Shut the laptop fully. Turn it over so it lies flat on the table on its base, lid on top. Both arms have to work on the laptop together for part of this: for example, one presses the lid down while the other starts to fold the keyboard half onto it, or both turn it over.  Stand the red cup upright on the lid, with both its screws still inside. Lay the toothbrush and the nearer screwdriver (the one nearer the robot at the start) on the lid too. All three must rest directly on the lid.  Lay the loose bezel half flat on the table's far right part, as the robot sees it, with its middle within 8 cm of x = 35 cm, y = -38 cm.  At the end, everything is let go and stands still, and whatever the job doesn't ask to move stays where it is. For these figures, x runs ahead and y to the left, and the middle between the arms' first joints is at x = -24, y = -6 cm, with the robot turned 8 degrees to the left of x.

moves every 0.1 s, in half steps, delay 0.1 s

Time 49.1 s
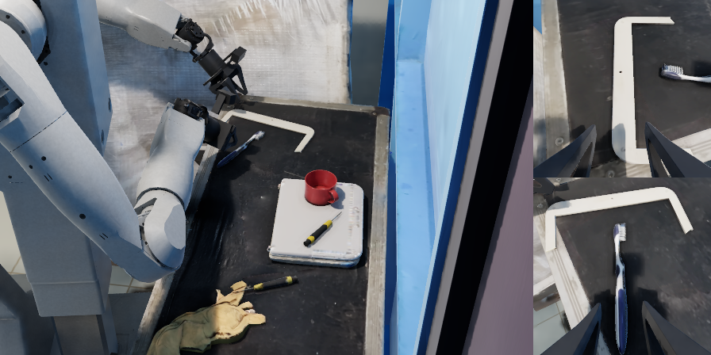C538 R479770634544570557579500439039e444734495 L487771687565569469457500410048e349696709

R498504498 Le496510492
R498504498
R498504498
hold
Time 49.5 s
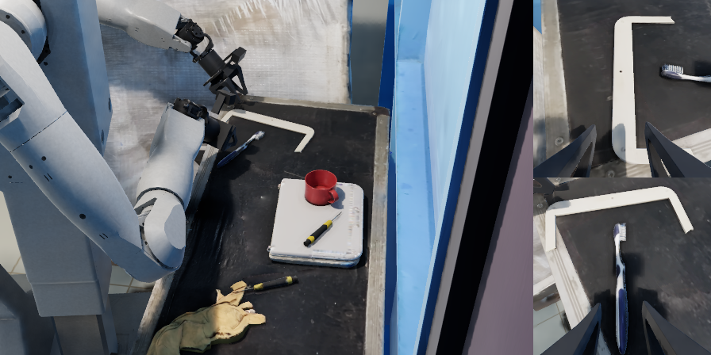C538 R479770634544570557579500439039e444734495 L487772687565569469457500410048e349697708

hold
hold
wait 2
R508520510502498500500 L504520494
R513538517 L508538490
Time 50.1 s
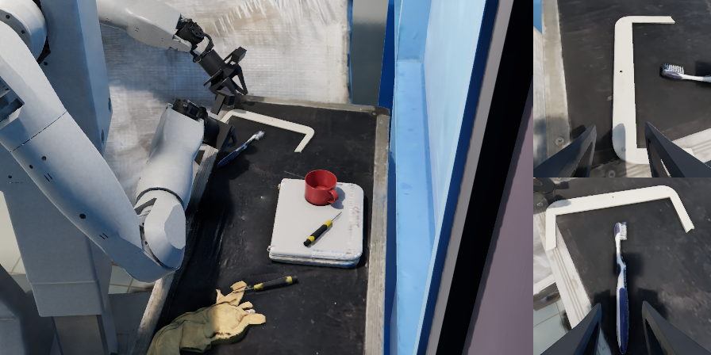C538 R479771634544570557579500439039e444734496 L487772687565570469457500410048e350698708

R513540517500496500500 L510540490
R511526517 L512526497
R511518517 L514518501
R507516514 L512516499
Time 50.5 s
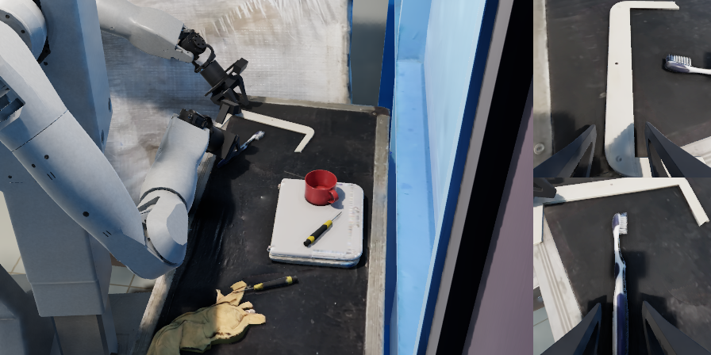C538 R482779636543570557580500440039e445734497 L488780685564570469457499410048e352701707

R504514510 L506514496
R504512508 L506510498
R504510508 L506510498
R504508508 L506510498
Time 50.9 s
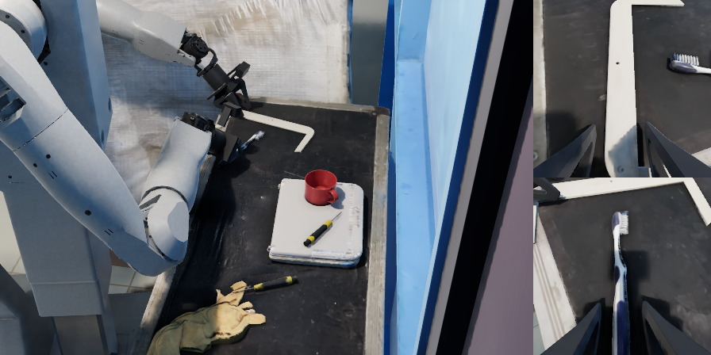C538 R482782638543570557580500440039e445734499 L489782685564570469457499410048e353703706

R502510508 L506512498
R504510508 L506512498
R502508506 L504510498
R500504502 L498510498
